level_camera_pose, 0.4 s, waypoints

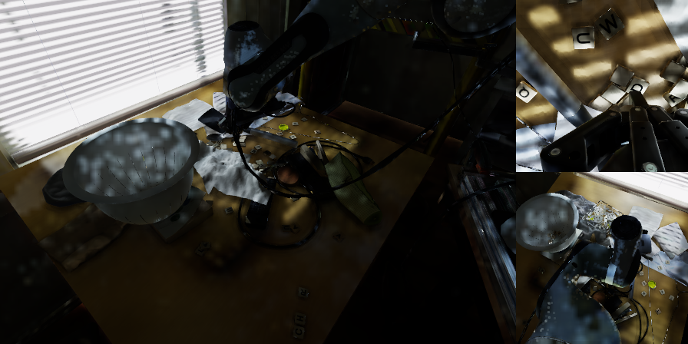R -62 516 748, -9 98 16, -85 1 -53, 0. Camera 542, 1 66 75, 100 -1 0
R484629437491598516415501447000

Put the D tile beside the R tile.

R483630437489598517416500446000
